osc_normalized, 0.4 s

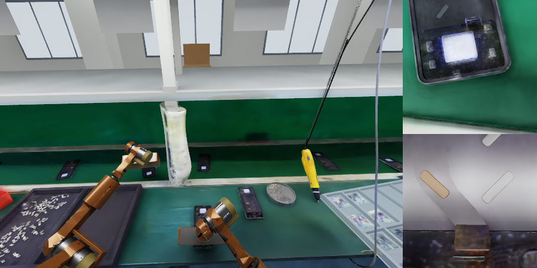R 555 3 16, 42 1 -91, 3 -100 1, 79. L 895 301 80, 56 8 -82, 14 -99 0, 84. Base. Camera 201 2 660, 88 1 -48, 0 -100 -2

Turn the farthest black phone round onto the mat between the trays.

[0.019, -0.008, 0.002, -0.005, -0.014, 0.005, -1.00, 0.282, 0.083, -0.270, 0.014, 0.002, 0.268, -1.00, 0.000, -0.001, -0.006]
